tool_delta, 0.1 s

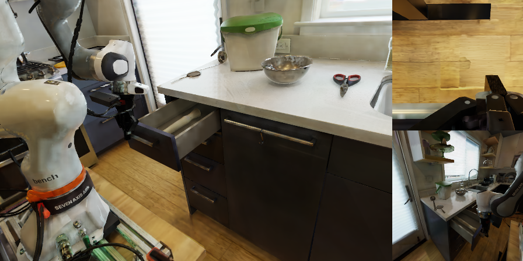R -327 447 774, -16 97 -19, -75 1 66, 0. Camera 374, -7 51 86, 99 13 0

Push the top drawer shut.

R456502497498491500500
